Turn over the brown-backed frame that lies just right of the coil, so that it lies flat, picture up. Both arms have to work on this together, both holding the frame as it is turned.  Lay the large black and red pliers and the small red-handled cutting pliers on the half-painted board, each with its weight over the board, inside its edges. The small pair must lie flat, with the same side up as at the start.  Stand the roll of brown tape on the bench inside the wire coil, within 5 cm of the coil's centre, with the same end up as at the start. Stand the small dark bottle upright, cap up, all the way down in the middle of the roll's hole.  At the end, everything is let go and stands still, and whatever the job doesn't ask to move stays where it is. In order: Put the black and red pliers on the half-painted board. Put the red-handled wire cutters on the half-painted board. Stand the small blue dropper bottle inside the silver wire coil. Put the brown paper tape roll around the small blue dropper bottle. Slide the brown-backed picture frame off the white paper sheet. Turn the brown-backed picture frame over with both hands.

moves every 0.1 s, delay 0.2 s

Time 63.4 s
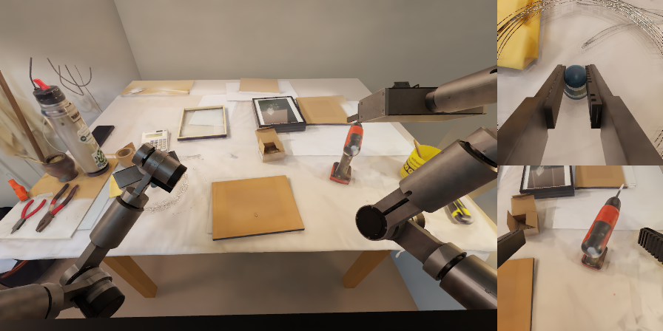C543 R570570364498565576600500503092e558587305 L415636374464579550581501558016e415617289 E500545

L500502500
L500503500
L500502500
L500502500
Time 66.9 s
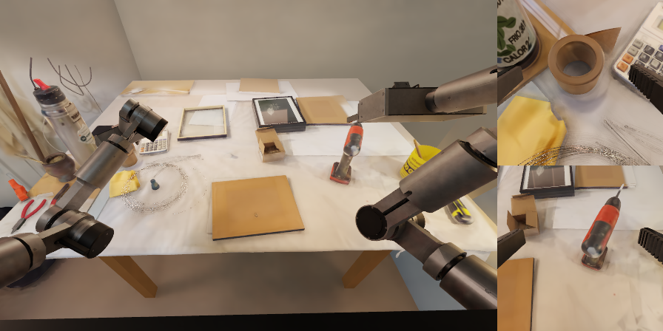C543 R570570364498565576600500503092e558587305 L385624401448574542564501577086e408593307 E500545

hold
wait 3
L495511506e499499500
L486536515e495500500
L484542515e495500499
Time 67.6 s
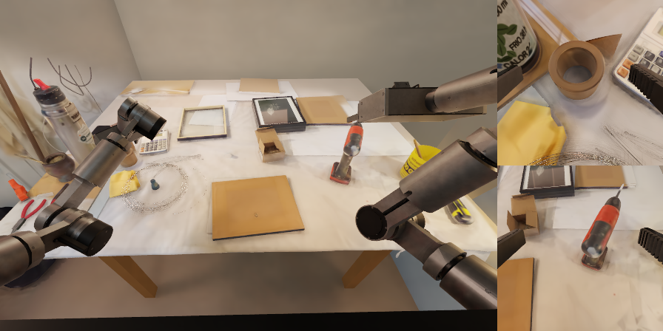C543 R570570364498565576600500503092e558587305 L383624403448574542563501577086e407592307 E500545

L491522506e498499500
L498504501
hold
hold
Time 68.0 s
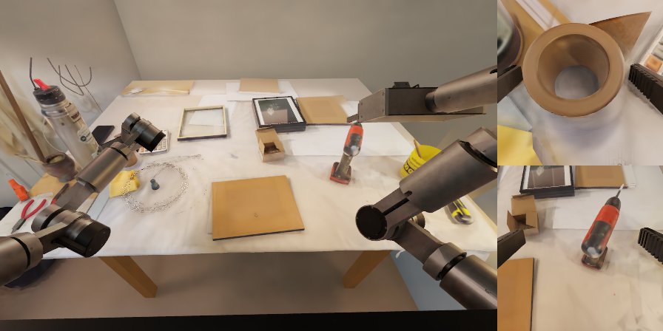C543 R570570364498565576600500503092e558587305 L379637406448575541563501578086e406593307 E500545

hold
L500499501500500500464
L500499500500500500464
L500499500500500500474
L500499500500500500487
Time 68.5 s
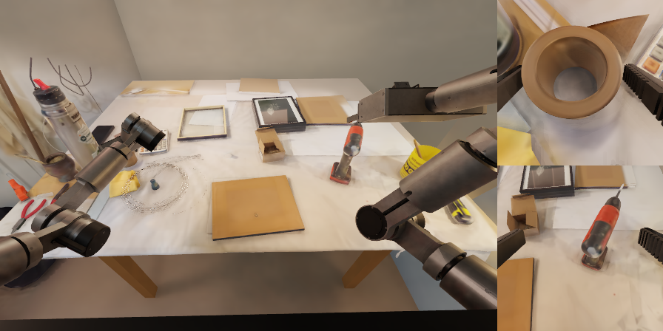C543 R570570364498565576600500503092e558587305 L379636407448575542563501578070e406593307 E500545

L500499500500500500487
L500499500500500500487
L500484500
L500469500
L511463491
L522465480
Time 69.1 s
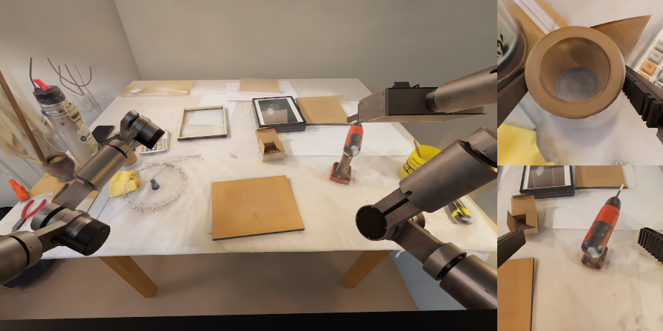C543 R570570364498565576600500503092e558587305 L379632406448575541563501578063e406592307 E500545

L515481486
L504496496
hold
hold
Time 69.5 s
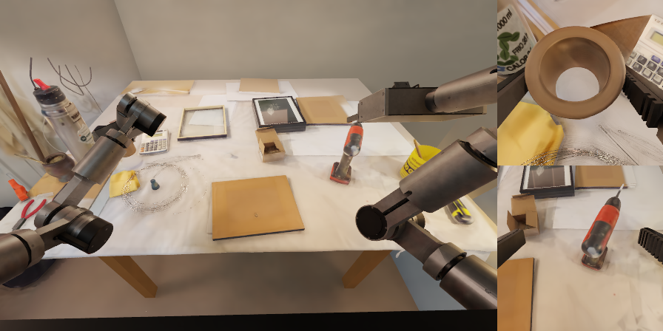C543 R570570364498565576600500503092e558587305 L385620402448574543563500577063e408591308 E500545

hold
L501499499e499500500
L504499498500503500490e498504498
L509500496500506500490e496509495
L514501493500508499490e495514493
L517501490500511499490e494517490
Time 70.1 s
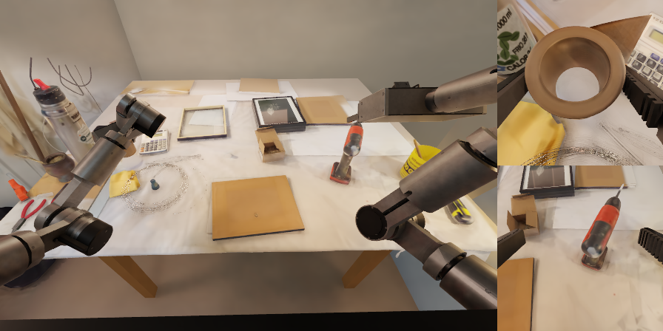C543 R570570364498565576600500503092e558587305 L386620402449574544565500576063e407593307 E500545

L521501486500513500490e492520488
L524502482499515500490e491521486
L526503478499516500490e491522484
L527503474500517500490e490523482
